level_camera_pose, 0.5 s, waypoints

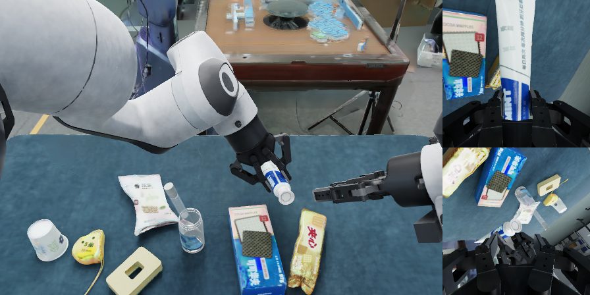R 182 447 371, -67 64 38, -71 -41 -57, 50. L 108 522 464, 53 82 -22, 84 -47 28, 28. Camera 747, -1 68 73, 100 1 0
R546612343433564538429459443050 L527631366553582478584453528028

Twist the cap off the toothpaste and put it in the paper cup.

R545612343433564538429459443050 L524631357554576465555500584000
